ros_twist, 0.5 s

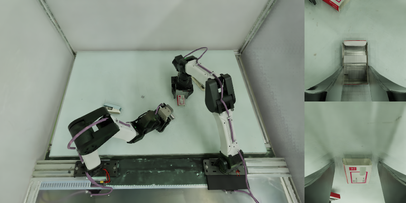R 399 -133 13, 0 0 -100, -3 -100 0, 67. L 241 -36 28, 54 -71 -46, -79 -61 1, 37. Camera -104 35 867, 48 0 -88, -1 -100 -1

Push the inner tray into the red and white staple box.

right_twist: {linear: {x: 0.002, y: 0.000, z: 0.002}, angular: {x: 0.01, y: -0.01, z: 0.00}}
right_gripper: {position: 0.056}
left_twist: {linear: {x: 0.000, y: 0.000, z: 0.001}, angular: {x: -0.01, y: 0.00, z: 0.00}}
left_gripper: {position: 0.035}
